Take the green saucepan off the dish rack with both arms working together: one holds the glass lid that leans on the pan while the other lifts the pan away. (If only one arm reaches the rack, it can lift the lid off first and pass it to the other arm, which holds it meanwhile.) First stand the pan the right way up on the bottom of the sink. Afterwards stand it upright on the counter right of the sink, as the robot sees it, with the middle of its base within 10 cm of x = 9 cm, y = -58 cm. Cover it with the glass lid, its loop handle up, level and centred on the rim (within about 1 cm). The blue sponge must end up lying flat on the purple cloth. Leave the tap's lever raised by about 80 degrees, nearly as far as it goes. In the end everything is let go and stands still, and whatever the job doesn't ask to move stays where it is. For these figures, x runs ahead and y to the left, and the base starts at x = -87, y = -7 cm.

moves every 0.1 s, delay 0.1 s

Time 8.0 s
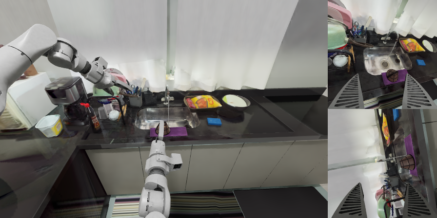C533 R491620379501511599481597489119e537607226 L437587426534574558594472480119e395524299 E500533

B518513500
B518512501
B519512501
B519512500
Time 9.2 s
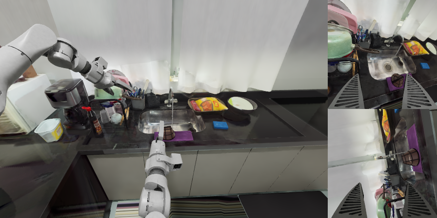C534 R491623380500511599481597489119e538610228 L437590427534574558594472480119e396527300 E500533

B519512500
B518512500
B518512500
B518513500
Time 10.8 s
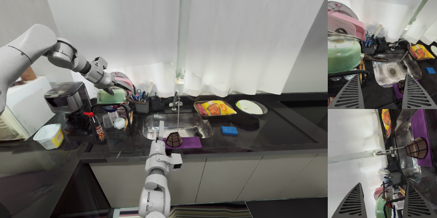C532 R490616382500511599481597489119e537603230 L437583428534574558594472480119e395520301 E500533

B519513501
B518512501
B518512501
B518512500
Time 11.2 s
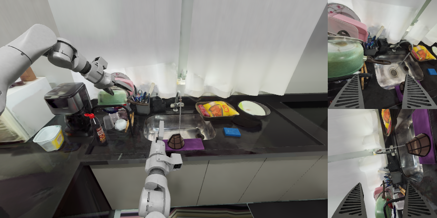C533 R493618380501511599480597489119e539604227 L440584427534574558594472479119e397521300 E500533

B518513500
B519513501
B519513501
B519513501
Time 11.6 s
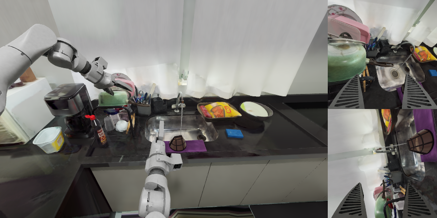C533 R498619379500511599481597489119e544605227 L444585426534574558594472480119e403522299 E500533

B519513501
B518513500
B518512500
B518512501
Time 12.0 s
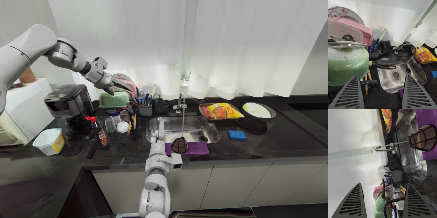C533 R498616385498511599481597489119e548603234 L443582431533574559594472482119e405520303 E500533

B518512501
B518512501
B519513501
B519513500
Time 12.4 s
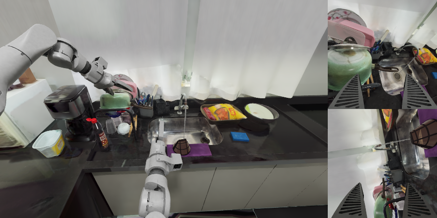C533 R491617378500511599481597489119e537604226 L437583425534574558594472480119e395521298 E500533

B519513500
B519513501
B518513501
B518513501
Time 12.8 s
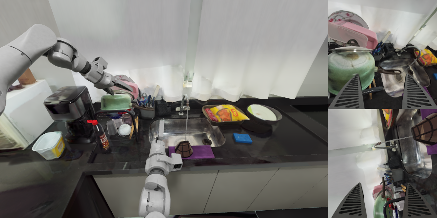C533 R495620378500511599481597489119e541607226 L441586425534574558594472480119e399524298 E500533

B518512500
B518512501
B519512501
B519513501
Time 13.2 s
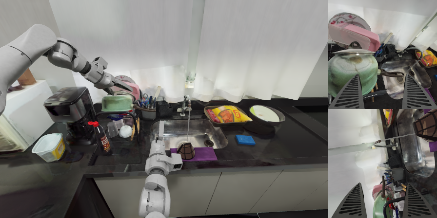C533 R493619380500511599481597489119e541605228 L439585427534574559594472481119e399522299 E500533

B519513501
B519513500
B518513500
B518513501
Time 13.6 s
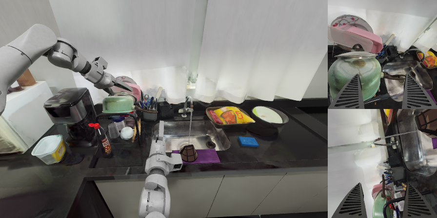C534 R493619378499511599481597489119e541606226 L439586424533574559594472481119e399523296 E500533

B518512501
B518512501
B518512501
B519513501
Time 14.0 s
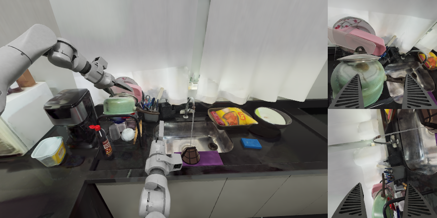C533 R493619379499511599481597489119e541606228 L439586426533574559594472481119e399523298 E500533

B519513500
B519513500
B519513501
B518513501
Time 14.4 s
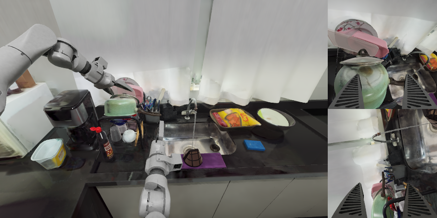C533 R490617385501511599481597489119e536603232 L437583432534574558594472480119e395520305 E500533

B518512501
B518512501
B518512501
B519513500
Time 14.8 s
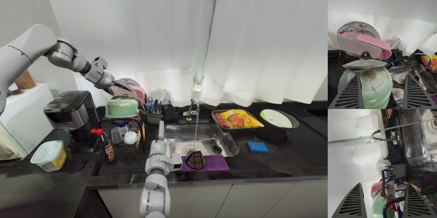C533 R495620380498511599481597489119e544606229 L440586426533574559594472482119e401524298 E500533

B519513500
B519513501
B519513501
B518513501
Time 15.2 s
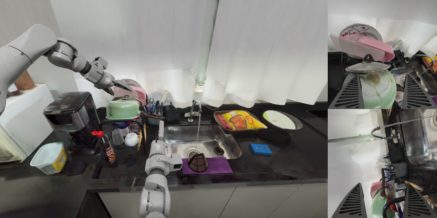C533 R491620377499511599481597489119e539607225 L437587424534574559594472481119e396524296 E500533

B518513501
B518512501
B518512500
B519512500
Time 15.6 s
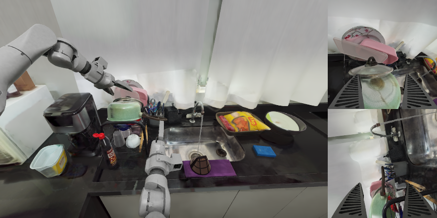C533 R494619380500511599481597489119e541606228 L440586427534574559594472481119e399523299 E500533

B519513501
B519513501
B519513501
B518513500
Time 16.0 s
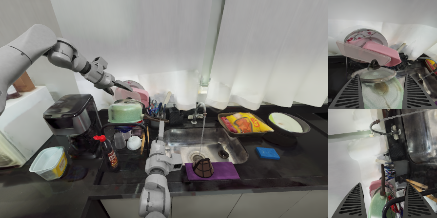C533 R496617378499511599481597489119e544604226 L442583425534574559594472481119e402521297 E500533

B518513501
B518512501
B518512500
B518512501
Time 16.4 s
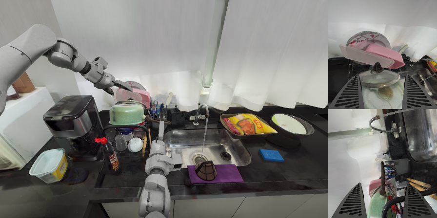C533 R490618381502511599480597489119e535605228 L437585429535574558594472479119e394522302 E500533

B518513501
B519513501
B519513501
B515510500
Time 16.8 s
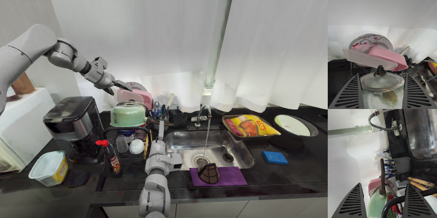C533 R491618381500511599481597489119e538605228 L437585428534574558594472480119e396522300 E500533

B510507500
B506504501
hold
hold
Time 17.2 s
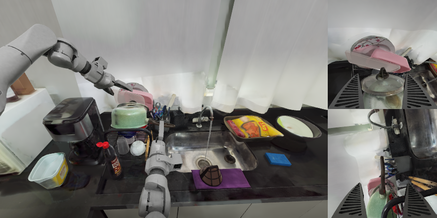C533 R494618379501511599481597489119e540605226 L440585426534574558594472480119e398522299 E500533

hold
hold
R501500505500500500465 L503505502500501500462
R501501510500500500465 L505509504500501500462
R502502513500499500483 L507511507500500500480
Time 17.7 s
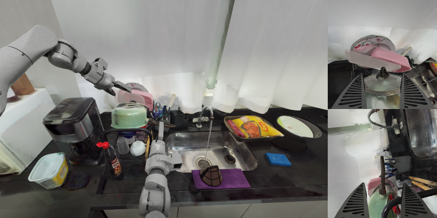C533 R494619380501511599481597489079e539605228 L440587426534574558594472479077e399522299 E500533

R501501514500499500505 L508511508
R502501514 L508514507e506496504
R501502514 L508514507e505495504
R500501509 L504500508
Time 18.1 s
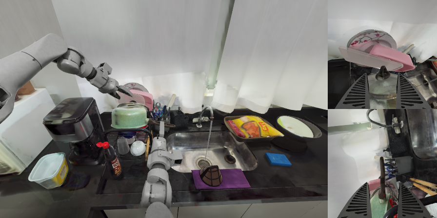C533 R495620385500512599481597489083e539606231 L443594428534575557594473480080e401523301 E500533

R500500509500500500478 L505501508502500499466
R501501512500500500478 L508507507501501499466
R501501514500500500490e503502515 L507512507500501500482
R500500514e504502515 L507513507
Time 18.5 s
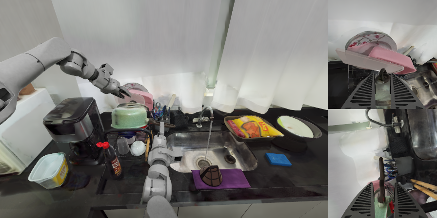C533 R495621389500512599480597488059e539606235 L444596431535574557594473479043e403522303 E500533

R502499513 L508510507
R503500512 L507509507
R503501510 L506510506
R500500509 L506509505
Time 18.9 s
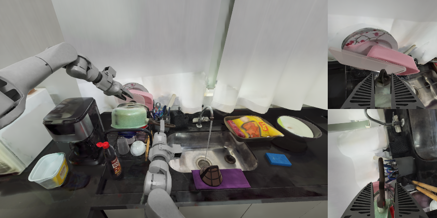C533 R496621394501512599481597488060e539606239 L446599433535574557594473479045e406523305 E500533

R499500509 L506508505
R499500509 L505508505e506497503
R500500508 L504507505e505497503
R500499506 L505499506
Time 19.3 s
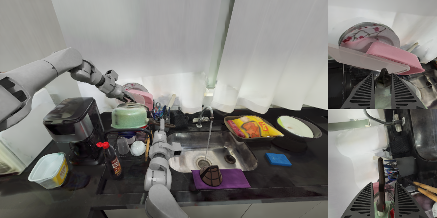C533 R496622397501512599481597488060e538606242 L447603435534575557594473479045e408523307 E500533

R499499506 L505500505
R499500506e504501507 L504502505
R500500505e505501507 L504503504
R502499504 L504503503
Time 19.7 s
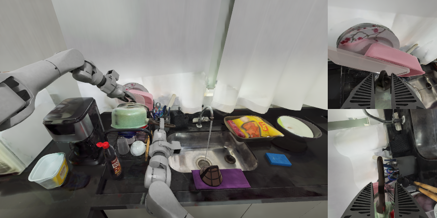C533 R495621399500512599480597488060e538606244 L448604436535574557594472479045e409523308 E500533

R502500504 L503503503
R501500503 L502503503
R501500503 L503503503
R501500503 L503502503
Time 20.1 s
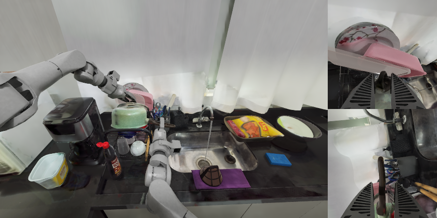C533 R495622400501512599481597489060e539606245 L449605437535574557594472479045e411523309 E500533

R501500503 L503502502
R500500503 L502502502
R500500503 L502502502
R499500503e504501505 L502503502
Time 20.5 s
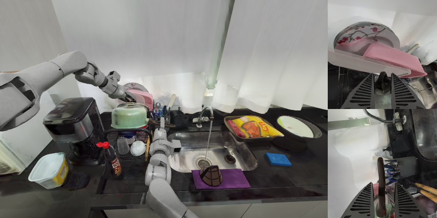C533 R496622401501512599481597489060e539606246 L449606437535574557594472479045e411524309 E500533

R500500503e505501505 L502503502
R502499503 L503503502
R502500503 L503502502
R501500503 L502503502
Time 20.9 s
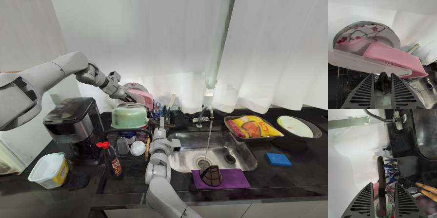C533 R495622402500512599481597489060e539606248 L450606438535574557594472479045e412524310 E500533

R501500503 L502503502
R501500502 L502502502
L502501502
L501501501
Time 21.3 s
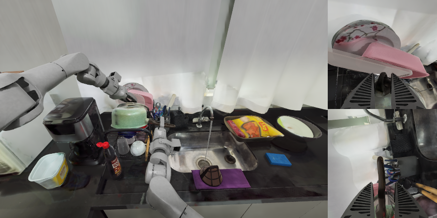C533 R495622402501512599481598489060e539606248 L450607438535574557594472479045e413524310 E500533

hold
L502499501
hold
hold
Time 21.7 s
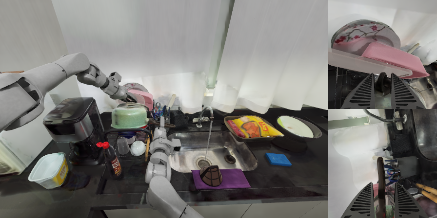C533 R495622403501512599481597489060e539606248 L450607438535574557594473479045e413524310 E500533

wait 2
L500500500500500500460
L500500500500500500460
L500500500500500500474
L500500499500500500484
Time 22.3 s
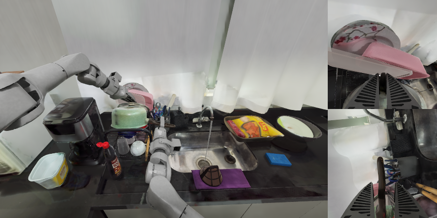C533 R495622403501512599481597489060e539606248 L450607439535574558594473479017e413524310 E500533

L500500499500500500485
L500500499500500500485
R499499500 L499494497
R497499500 L500489495
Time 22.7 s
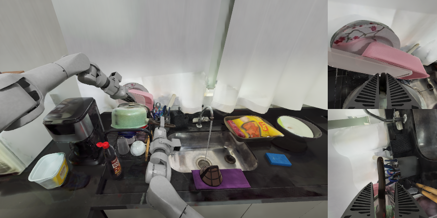C533 R495622403501512599481597489060e539606248 L450607438534574558594473478016e412524310 E500533

R496498500 L500485493
R496498499 L501483493
R497498499 L500486495
R499499499500500500460 L500486496
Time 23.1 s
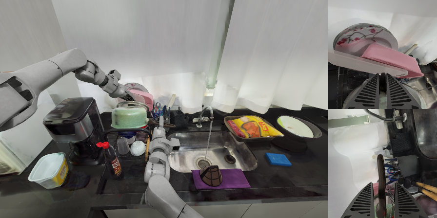C533 R494622403500512599480597488060e538606249 L450603436534574557594473479016e409523308 E500533

R501499499500500500460 L500483495502500499490
R501499499500500500460 L501480495503499499490
R500500499500500499479 L499484493
R500500499500500499479 L499486493501500499490
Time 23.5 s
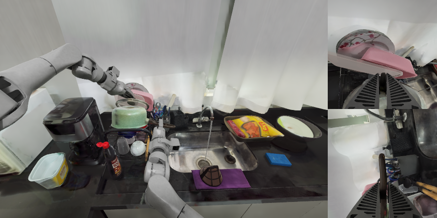C533 R494621403500512599480597488021e538606249 L450597434534573559594473479016e405524304 E500533

R500500499500500500479e505501503 L499485494503500499490
Re506501503 L498484494504499499490
L497485495505498498490
L496484496505498498490
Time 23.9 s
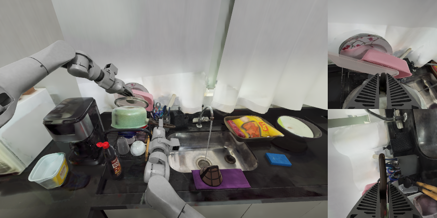C533 R494621403500512599481597489021e539606249 L450591432535570563594473479016e399525300 E500533

L496485495505499498490e484500484
L496483495505499499490
L496486497504499499490
L497484498504498498490
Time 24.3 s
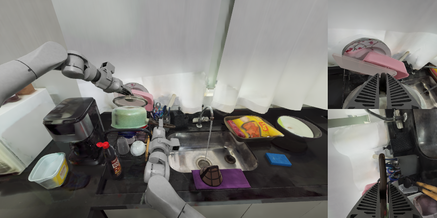C533 R494621403500512599481597489021e539606249 L448587430535566567594473478016e394526294 E500533

L497484496505498498490
L497482496506498499490
L496484496505498499490
L497483496505499498490
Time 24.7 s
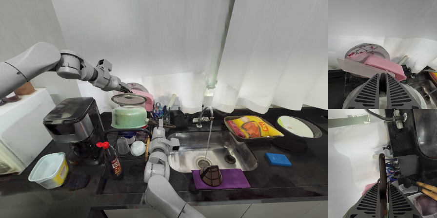C533 R494621403500512599481597489021e539606250 L448582428534561572594473479016e390526289 E500533

L496482496506499498490
L497485496505499498490
R501495500 L497485496505498498490
R502490500 L496483496505498498490
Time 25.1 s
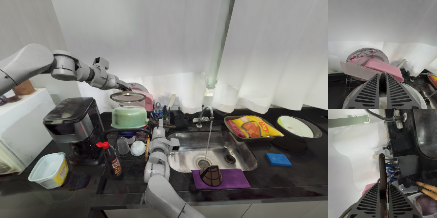C533 R494621403500512599480597488021e540606250 L446577426534556576594473478016e387527284 E500533

R503486500 L496482496505498498490
R503482500 L495482496505498499490
R503479501 L496482496505498499490
R503477502 L496482496506499498490
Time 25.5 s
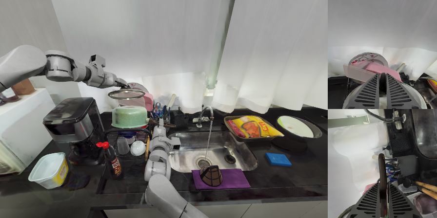C533 R495619402500514599480597486021e541607250 L445571424533551580594473479016e384527279 E500533

R503479502 L496484497505499498490
R504479502 L495484498505498499490
R503478502 L495482499505498499490
R503477502 L495481498505499498490
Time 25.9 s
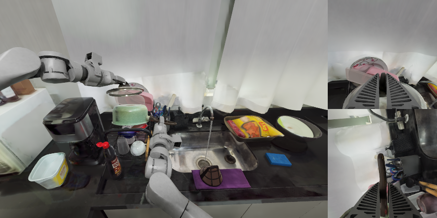C533 R496615402500514599480597486021e542607251 L444566423532545583594473479016e382527275 E500533

R503477502 L494481498505499498490
R503477502 L495481498505499498490e496504489
R503477502 L495481497505498498490e496505489
R503478502 L496490496504498499490
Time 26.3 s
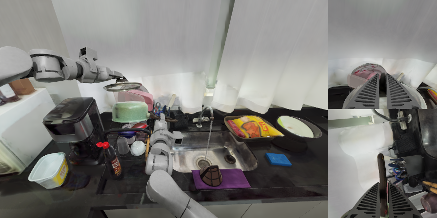C533 R496610402500514599480597486021e544607252 L441558423531538587594472478016e381526271 E500533

R504478501 L495491497504499499490
R503478501 L494482499505499499490
R503478502 L493481499505499499490
R503478502 L494480499506498499490
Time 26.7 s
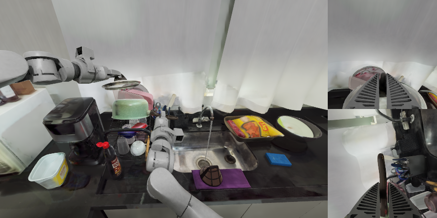C533 R497605402500514599480597486021e545607253 L440555422531534589594472478016e380527267 E500533

R504477501 L494480498506498499490
R504477501 L494481498505499499490e498504491
R504478501e497499500 L493481499505499499490e498505491
R503482501e496499498 L497499498
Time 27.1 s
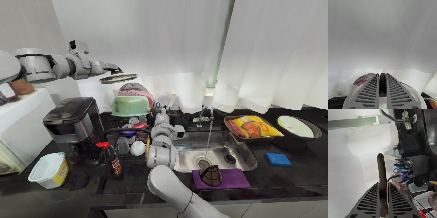C533 R498600402500514599481597487021e545607254 L437547421529527592594473479016e379526264 E500533

R500489501 L501503498
R499493500 L500493500
R501492501 L500493500
R501492501 L500493500
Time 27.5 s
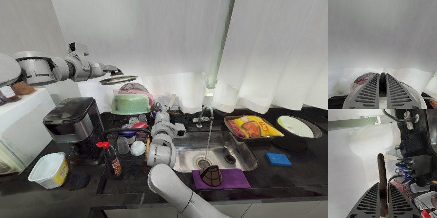C533 R498599402500514599480597487021e544607254 L437549421529528592594472479016e379527264 E500533

R501492501 L500493500
R500494500 L500495500
R500496500 L500496500
R500497500 L500497500
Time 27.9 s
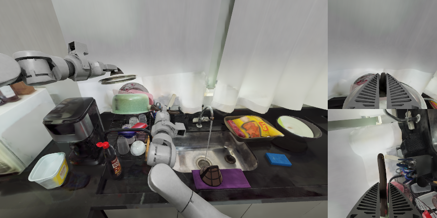C533 R498598403500513599481597488022e544607254 L437548421529527592594472478016e379527264 E500533

R501497500 L500498499
L500498499
hold
hold
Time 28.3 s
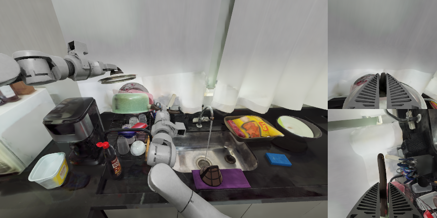C533 R498597403500512599480597488022e545607254 L437548421529526592594473478016e379527263 E500533

hold
R502498500501500499490e502500499
R508491502502499498490e506502498
R517482504504498495490e512503496
R524474504506497492490e518505494
R529468503507497489490e524506492
